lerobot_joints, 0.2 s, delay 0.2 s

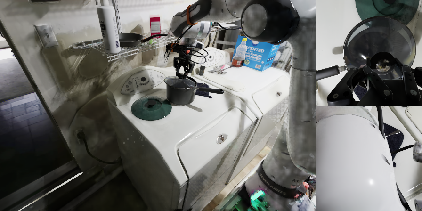R joints 21 19 -37 -101 21 113 62, 617 -95 162, -1 15 -99, 99 10 1, 55. Camera 2 512 570, 66 -47 -59, -59 -81 -1
{"j1.pos": 20.8, "j2.pos": 18.6, "j3.pos": -36.6, "j4.pos": -101.3, "j5.pos": 20.7, "j6.pos": 112.8, "j7.pos": 62.0, "grip.pos": 62}

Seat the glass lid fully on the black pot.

{"j1.pos": 22.5, "j2.pos": 16.4, "j3.pos": -37.0, "j4.pos": -99.7, "j5.pos": 14.5, "j6.pos": 111.3, "j7.pos": 66.0, "grip.pos": 17}
